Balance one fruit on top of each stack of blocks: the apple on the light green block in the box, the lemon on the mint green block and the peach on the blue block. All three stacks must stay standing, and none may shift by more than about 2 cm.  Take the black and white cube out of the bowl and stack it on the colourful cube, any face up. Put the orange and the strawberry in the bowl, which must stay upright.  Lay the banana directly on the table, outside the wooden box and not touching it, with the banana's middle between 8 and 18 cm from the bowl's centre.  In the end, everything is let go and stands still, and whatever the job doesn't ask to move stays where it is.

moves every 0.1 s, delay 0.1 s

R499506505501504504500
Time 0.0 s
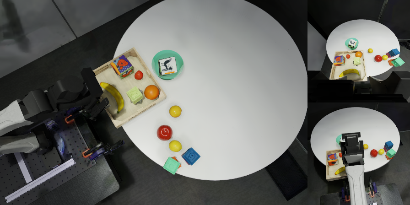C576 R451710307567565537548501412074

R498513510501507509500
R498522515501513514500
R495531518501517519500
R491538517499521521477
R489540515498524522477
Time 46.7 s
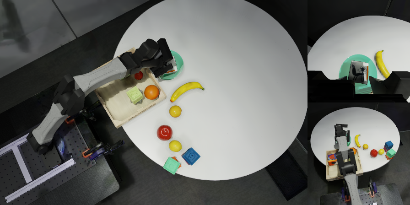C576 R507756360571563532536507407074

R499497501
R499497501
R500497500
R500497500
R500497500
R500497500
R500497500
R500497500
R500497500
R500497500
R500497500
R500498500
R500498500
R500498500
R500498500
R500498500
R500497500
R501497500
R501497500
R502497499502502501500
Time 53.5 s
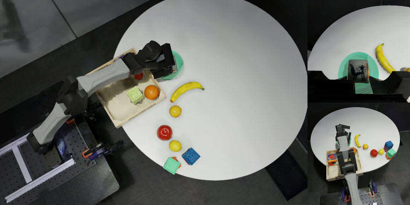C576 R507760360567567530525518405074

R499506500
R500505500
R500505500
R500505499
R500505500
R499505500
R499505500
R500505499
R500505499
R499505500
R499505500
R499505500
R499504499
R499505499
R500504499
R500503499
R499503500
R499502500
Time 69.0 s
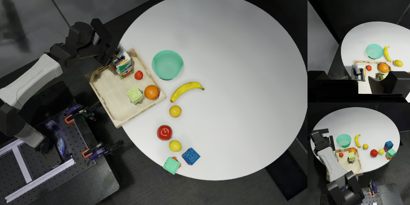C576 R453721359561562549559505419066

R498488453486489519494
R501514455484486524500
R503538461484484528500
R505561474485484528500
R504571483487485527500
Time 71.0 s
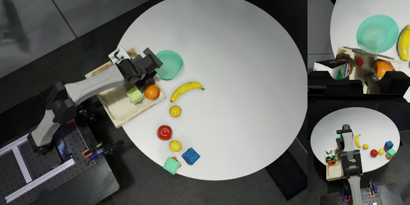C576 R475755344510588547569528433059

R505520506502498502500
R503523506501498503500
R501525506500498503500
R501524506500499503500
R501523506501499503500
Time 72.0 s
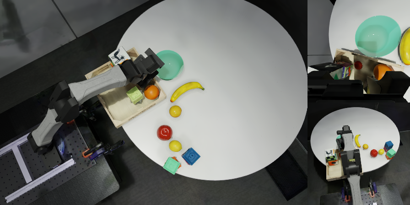C576 R477758346511587549570528434059

R497518502500499504500
R496517501499499504500
R497511501500499503500
R499503501
R500497501
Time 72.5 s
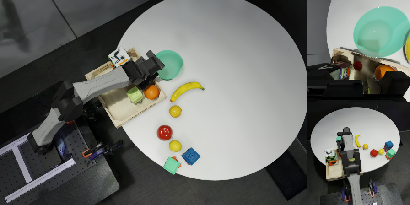C576 R476763346508587548569530434059

R501496501
R501496500
R501497500
R501497500
R501497500
R501497500
R501497500
R501497500
R501497500
R501497500
R501497500
R501497500
R501497500
R501497500
R501497500
R501505504
R501512507
R501519511
R499525512
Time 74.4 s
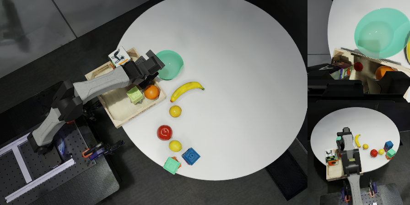C576 R477763347508586550570530435059

R498530511
R497531506497501503500
R497533502496502504500
R497530501496502504500
R499528502497502503500
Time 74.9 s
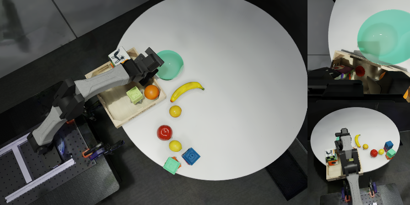C576 R477766351509586551571530437059

R499526502497502502500
R499526503497502502500
R499527502497502502500
R498528501497501503500
R497526500497501503500
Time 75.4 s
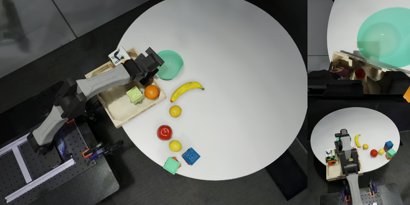C576 R477769353509585551571530437059

R497524498496502503500
R498520498497502503500
R497520498497502503500
R497520498497501503500
R497520498497501503500
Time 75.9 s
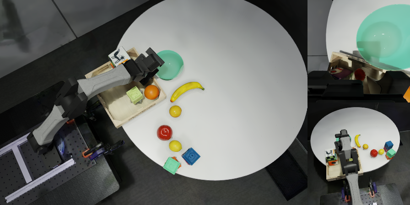C576 R477770353509585551571530436059

R497518497497501503500
R497512498497501502500
R499503499
R500498500
R500497500
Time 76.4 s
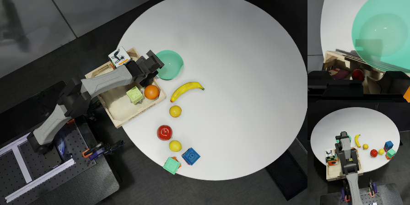C576 R476776353508587548569530435059

R500498500
R500498499
R500498499
hold
hold
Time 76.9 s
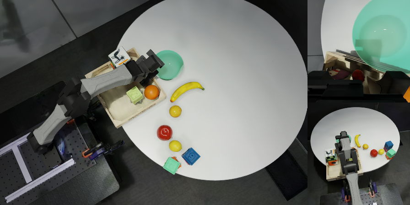C576 R477775353508587549570530435059

hold
hold
hold
hold
R500499500501500500495
R500499500501500500495
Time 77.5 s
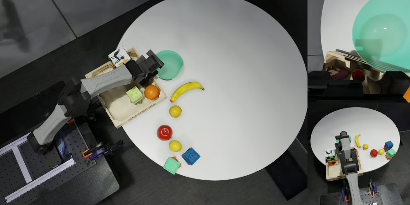C576 R476775353508587548569530435057

R500499500501500500490
R500499500501500500490
R500499500501500500490
R500500501501500500490
R500500501501500500495
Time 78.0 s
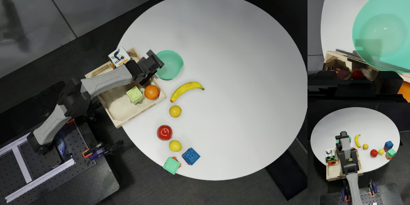C576 R476775353507587548569530435041

R500500501500500500490
R500500501500500500495
R500500500500500500495
R500500500500500500495
R500500500500500500505
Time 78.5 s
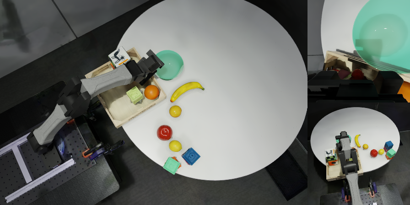C576 R476775353507587548569530435039

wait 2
R503486500501500498500
R506473500502501497500
R506457499502501496500
R506441500503501494500
R509423498503502491500
R511414496503502488500
R519422495503505484500
R525435493502507482500
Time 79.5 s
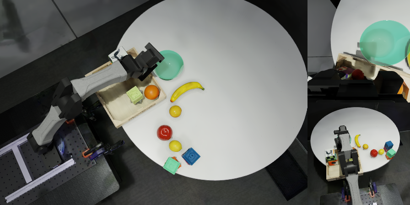C576 R478757354514584552571527435039

R534459498501508481500
R544476504501509480500
R540485506501508483500
R544494511502508483500
R546504514502508484500
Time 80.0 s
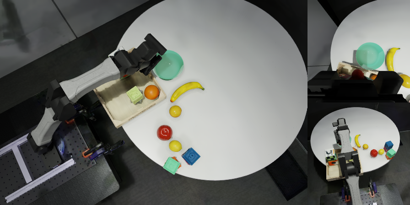C576 R488742355535577553571514431039

R550512517502508485500
R549520517502508486500
R546521516502507487500
R540519514502506489500
R531512511502505491500
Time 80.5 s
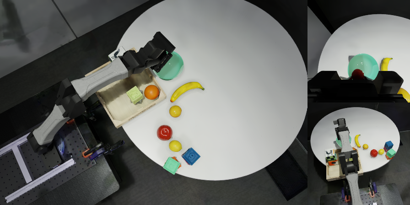C576 R504748360550569552568506427039

R525510508502505492500
R520510506501504494500
R520511506501504494500
R517514506501503495500
R513514504500503497500
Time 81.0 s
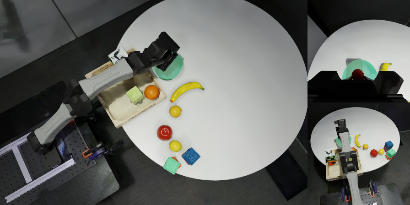C576 R511751363557564552566503425039

R510514503500502498500
R510513503500502498500
R508513502
R508513502500502498500
R508512501500502498500
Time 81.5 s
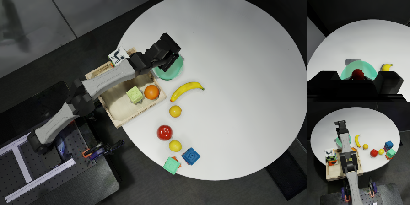C576 R513755364558563551565502424039

R507510501500502498500
R505510500
R504512499
R503513498
R502514498
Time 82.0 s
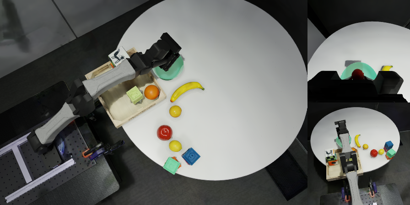C576 R514754365560561552565502424039

R501514498
R500512498
R500508499
R500502500
R500498501
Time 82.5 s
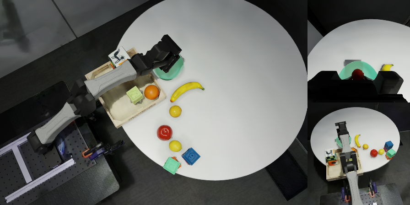C576 R515759364560563550564501423039

R500495501
R500495501
R500495501
R500495501
R500495501
R500495501
R500495501
R500495501
R500495501
R501495501
R500496501
R500495501
R500496500
R500496501
R500496501
R501505500
R501513500
R500515500
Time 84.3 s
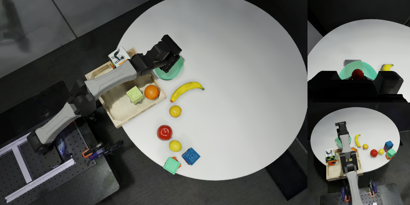C576 R515758365560562550564501423039

R500520499
R501521498
R502519498500501499500
R503517498
R502518497
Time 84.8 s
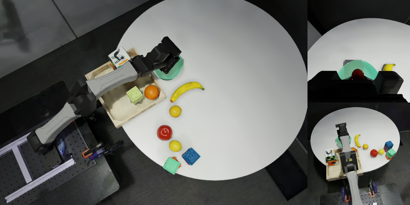C576 R515763364560562550564501423039

R502514498
R503515498
R502517497
R501518497
R501518496
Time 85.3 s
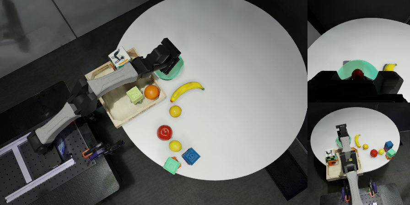C576 R516765365561561551564501423039

R500518496
R500515496
R500515496
R500516496
R500516496
R499515496
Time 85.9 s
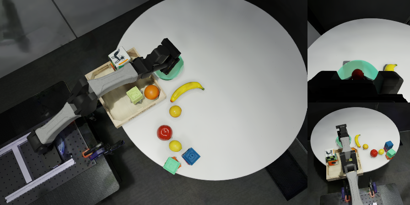C576 R516765365561560551563501423039

R499514496
R499512497
R500508498
R499506499
R499504499
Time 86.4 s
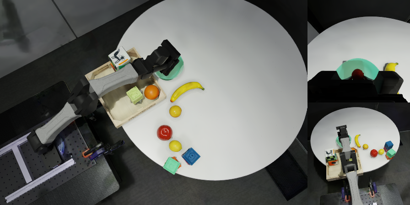C576 R516768364561561550563500422039

R499502500
hold
hold
hold
R500500500500500500515
R500499500500500500515
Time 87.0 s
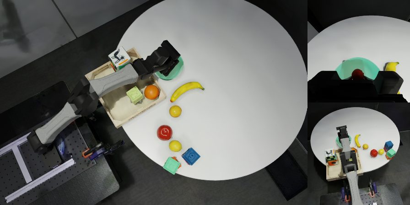C576 R515769364561562550563500422041

R500499500500500500511
hold
hold
hold
hold
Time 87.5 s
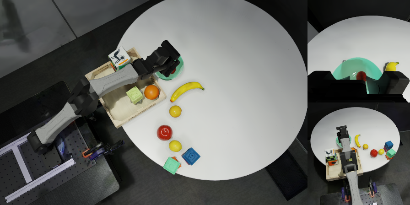C576 R515769364561562550563500422054

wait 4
R500479500501500499500
R500459500502499497500
R495443497502500497500
R492426494502500497500
R494428495503500496519
R489422490502501497519
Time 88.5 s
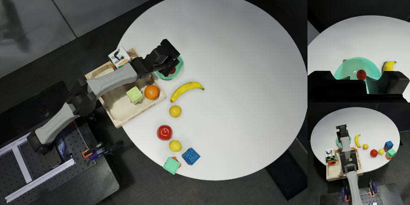C576 R514763363560563549563500422059

R482426484499502501510
R471445472494504507500
R465459465491506510500
R469470468491505509500
R467486466489506510500
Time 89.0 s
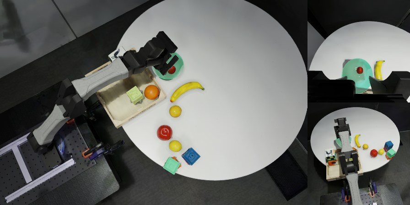C576 R508744358561565546561499421073

R466500465487507512500
R466506466487507512500
R467506465487508512500
R467503463487508511500
R471497466488507508500
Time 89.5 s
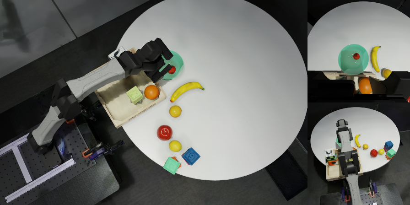C576 R498750347552580529555495416073

R473494468488507507500
R477493471489506506500
R479493473490506505500
R481492478492505504500
R485492482494504503500
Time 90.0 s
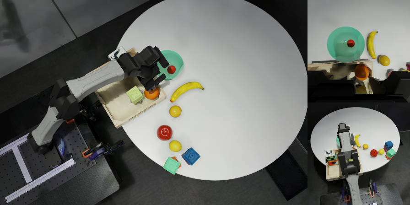C576 R490756336545589512549487414073

R490490486496503501500
R494490489498502500500
R495490491498502500500
R496489492
R496490493499501500500
